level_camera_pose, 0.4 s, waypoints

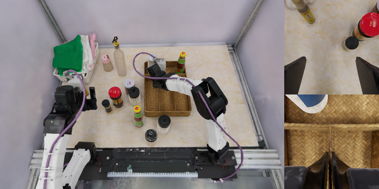R 64 912 602, 2 72 69, 100 -2 -1, 5. L -290 722 394, 0 58 82, 100 1 0, 88. Camera 952, -3 87 50, 100 4 0
R516728400502572569600498499005 L428681348500558582600501500088

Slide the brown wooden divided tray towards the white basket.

R516728400501572569600498500055
